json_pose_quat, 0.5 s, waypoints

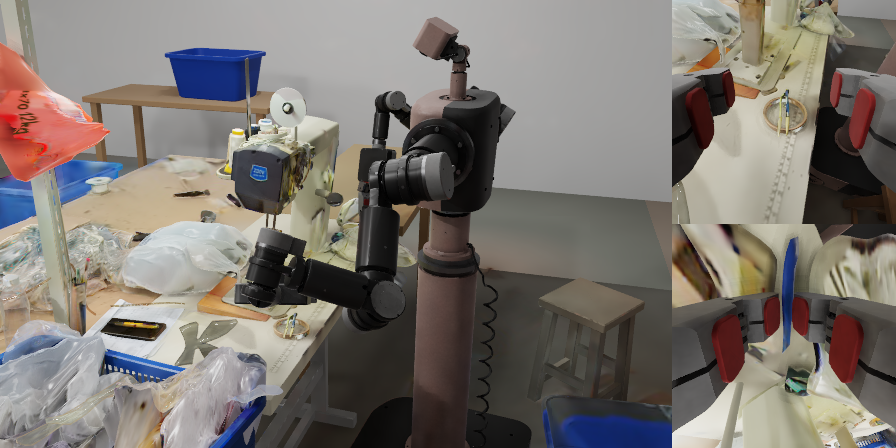R 353 -382 26, -1 32 -95, -82 54 19, 21. L 292 387 131, 30 -85 -44, -95 -32 -3, 106. Camera -372 1719 847, 35 -87 -34, -93 -37 0
{"right": {"position": [0.353, -0.382, 0.026], "rotation": [0.069, -0.458, 0.875, 0.145], "gripper": 0.021}, "left": {"position": [0.292, 0.387, 0.131], "rotation": [0.300, 0.685, -0.500, 0.438], "gripper": 0.106}}

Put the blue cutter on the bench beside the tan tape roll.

{"right": {"gripper": 0.024}, "left": {"rotation": [0.301, 0.684, -0.500, 0.436]}}
